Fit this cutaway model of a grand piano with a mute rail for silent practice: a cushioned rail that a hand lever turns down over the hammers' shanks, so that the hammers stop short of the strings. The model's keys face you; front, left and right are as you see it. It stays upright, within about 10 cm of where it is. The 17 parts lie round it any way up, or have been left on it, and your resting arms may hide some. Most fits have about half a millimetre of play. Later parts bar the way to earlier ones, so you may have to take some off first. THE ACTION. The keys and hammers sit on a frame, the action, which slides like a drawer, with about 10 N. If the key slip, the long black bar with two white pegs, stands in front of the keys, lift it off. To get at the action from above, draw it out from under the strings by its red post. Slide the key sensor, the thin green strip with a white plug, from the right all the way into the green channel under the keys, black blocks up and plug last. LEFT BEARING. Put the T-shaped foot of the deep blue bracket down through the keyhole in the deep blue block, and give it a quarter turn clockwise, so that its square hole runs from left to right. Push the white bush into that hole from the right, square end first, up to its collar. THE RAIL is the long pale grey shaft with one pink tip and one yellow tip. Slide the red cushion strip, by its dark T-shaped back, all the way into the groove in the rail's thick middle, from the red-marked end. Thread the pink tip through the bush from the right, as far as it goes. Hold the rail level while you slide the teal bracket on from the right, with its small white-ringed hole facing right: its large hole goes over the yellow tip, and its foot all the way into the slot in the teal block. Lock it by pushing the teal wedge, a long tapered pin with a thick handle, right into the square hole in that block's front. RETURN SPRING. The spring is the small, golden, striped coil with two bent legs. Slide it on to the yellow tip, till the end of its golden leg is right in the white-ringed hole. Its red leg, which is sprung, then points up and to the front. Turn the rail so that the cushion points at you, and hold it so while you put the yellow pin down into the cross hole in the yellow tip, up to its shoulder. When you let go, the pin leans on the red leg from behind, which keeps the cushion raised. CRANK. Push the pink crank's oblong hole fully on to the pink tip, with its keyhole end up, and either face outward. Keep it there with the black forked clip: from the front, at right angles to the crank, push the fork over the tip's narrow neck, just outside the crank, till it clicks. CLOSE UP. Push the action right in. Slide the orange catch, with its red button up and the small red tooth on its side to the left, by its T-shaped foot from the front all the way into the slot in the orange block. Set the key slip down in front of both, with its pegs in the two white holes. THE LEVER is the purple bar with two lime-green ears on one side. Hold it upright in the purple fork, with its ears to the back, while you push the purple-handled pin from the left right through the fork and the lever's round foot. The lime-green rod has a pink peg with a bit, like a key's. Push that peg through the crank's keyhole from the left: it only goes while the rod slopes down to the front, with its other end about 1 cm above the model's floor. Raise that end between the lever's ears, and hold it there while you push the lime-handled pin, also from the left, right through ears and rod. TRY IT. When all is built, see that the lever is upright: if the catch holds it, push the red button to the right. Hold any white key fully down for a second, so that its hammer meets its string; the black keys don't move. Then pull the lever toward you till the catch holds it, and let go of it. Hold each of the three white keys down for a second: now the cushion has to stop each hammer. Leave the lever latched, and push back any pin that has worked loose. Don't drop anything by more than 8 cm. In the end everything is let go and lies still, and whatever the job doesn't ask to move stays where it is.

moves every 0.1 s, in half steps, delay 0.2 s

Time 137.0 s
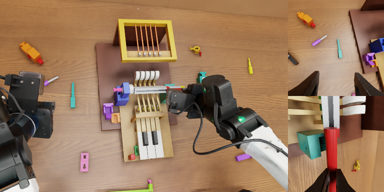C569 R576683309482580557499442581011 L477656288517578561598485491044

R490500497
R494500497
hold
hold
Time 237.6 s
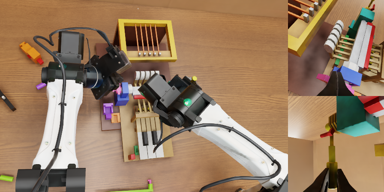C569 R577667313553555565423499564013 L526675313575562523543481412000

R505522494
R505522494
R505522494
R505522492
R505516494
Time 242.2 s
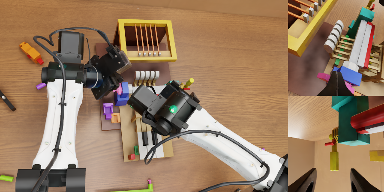C569 R573669306555555563423503564045 L526675313575562523543481412000

R494494495
R496494498
R498494498
R500494500
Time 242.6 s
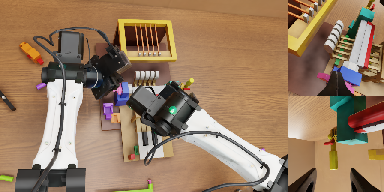C569 R572668306554555563423501564045 L526675313575562523543481412000

R500496500
R500496500
R500496500
R500496500
hold
R500496500
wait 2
L498492496
L497484492
L495476489
L493466491
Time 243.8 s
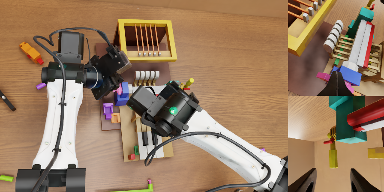C569 R572668306554555564423501564045 L526675312575562522543480412000

L491456493508500501500
L492446495512500499500
L492442497514502499500
L492442495514502499500
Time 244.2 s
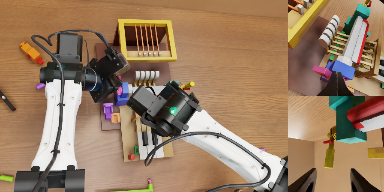C569 R572668306554555564423501564045 L525674310575563520544476413000

L494444495514502499500
L495444493514502499500
L496450496514504499500
L498460500514504499500
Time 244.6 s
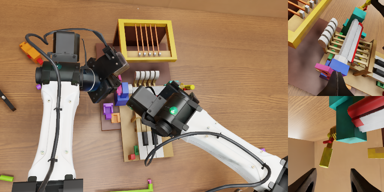C569 R572668306554555564423501564045 L524670308574564520544476414000

L500466502514504499500
L502468502512502499500
L502468502512502499500
L502468502512502499500
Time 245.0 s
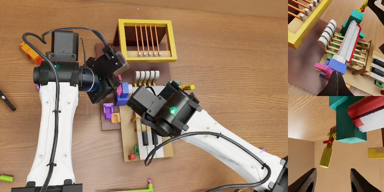C569 R572668306554555564423501564045 L524669308574564521544477413000

L502472502510502499500
L502484500506502499500
L502494500
hold
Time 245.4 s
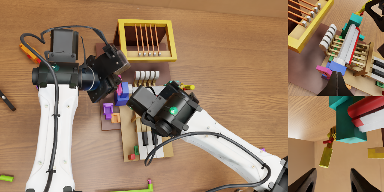C569 R572668306554555564423501564045 L524665308574563524544482412000

hold
hold
hold
hold
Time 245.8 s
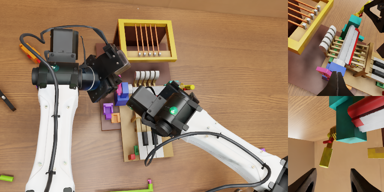C569 R572668306554555564423501564045 L524665308575562523543482412000

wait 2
R547492489505520515507 L511486489495502506540
R595482476507540527507 L525470476493506511540
R630484463510562539500 L547498451487512527532
R641496458511574545500 L568536423480518540511
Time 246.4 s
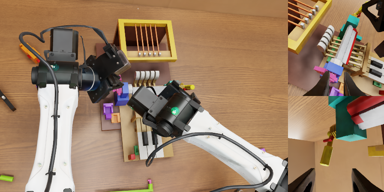C569 R576665305554556562427495568051 L524662306574564520542479412039

R628516451513580548500 L566560406479520550505
R618526444513584546500 L552568405482518556500
R608532443513586546500 L533572397488516561500
R602538444516588544500 L523572392491518565500
